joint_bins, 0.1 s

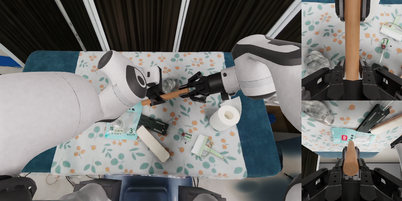R joints 7 4 -14 -135 61 106 -4, 459 -115 218, -7 84 -54, -100 -8 0, 25. L joints 5 4 -30 -140 -59 147 66, 451 -29 164, 4 -57 -82, -100 -8 1, 25. Camera 150 -3 831, 39 3 -92, 8 -100 0

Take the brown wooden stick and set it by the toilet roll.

128 128 128 128 128 128 128 0 128 128 128 128 128 129 128 177
